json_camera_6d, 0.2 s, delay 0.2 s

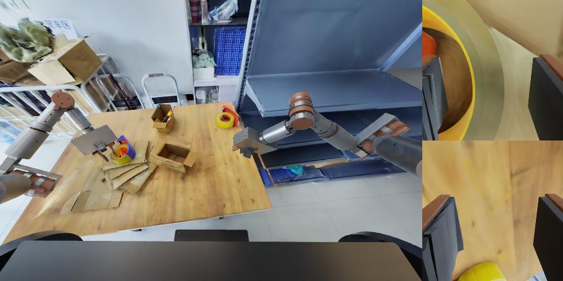R 123 39 614, -45 32 83, -88 -30 -36, 35. L -495 80 678, 34 83 45, -72 54 -44, 37. Base. Head 0 52. Camera 652, 0 -63 -78
{"right": {"position": [0.123, 0.039, 0.614], "rotation": [-0.131, 0.900, -0.416, -0.885, -0.295, -0.360], "gripper": 0.035}, "left": {"position": [-0.495, 0.080, 0.678], "rotation": [0.605, 0.170, -0.777, -0.718, 0.538, -0.441], "gripper": 0.037}, "base": [0.000, 0.000, 0.000], "head": [0.000, 0.908]}

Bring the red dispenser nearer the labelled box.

{"right": {"position": [0.123, 0.039, 0.614], "rotation": [-0.131, 0.900, -0.416, -0.885, -0.295, -0.361], "gripper": 0.033}, "left": {"position": [-0.501, 0.059, 0.663], "rotation": [0.605, 0.172, -0.778, -0.716, 0.545, -0.436], "gripper": 0.037}, "base": [0.000, 0.000, 0.000], "head": [0.000, 0.907]}
